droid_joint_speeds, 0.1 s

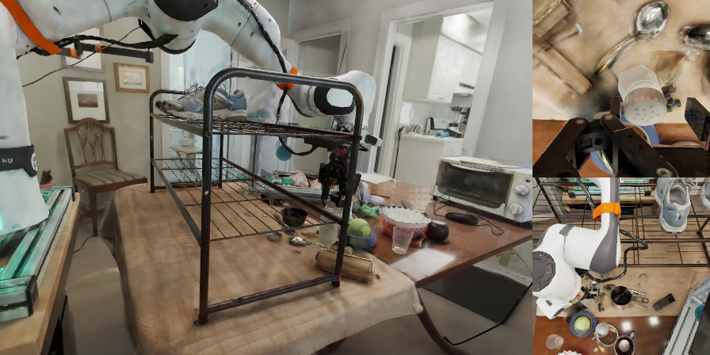R joints 6 61 -18 -64 17 115 -13, 726 -67 122, -14 0 -99, 0 100 0, 64. Camera 201 -661 358, 45 86 -23, 89 -45 7

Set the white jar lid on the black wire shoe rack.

[-0.02, 0.01, 0.03, 0.02, -0.03, -0.01, 0.01, 0.28]
